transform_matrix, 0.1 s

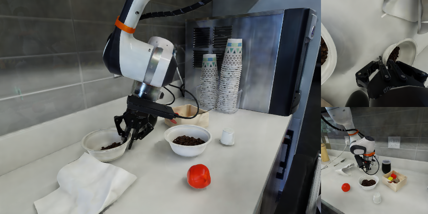R 557 119 25, 20 33 -92, 48 79 39, 12. Camera 89 454 339, 64 -70 -32, -74 -67 -4
matrix: -0.853 0.481 0.202 0.557 0.521 0.787 0.329 0.119 -0.001 0.386 -0.923 0.025; gripper: 0.012

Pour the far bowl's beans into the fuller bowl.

matrix: -0.853 0.481 0.202 0.561 0.522 0.785 0.332 0.118 0.001 0.389 -0.921 0.021; gripper: 0.013
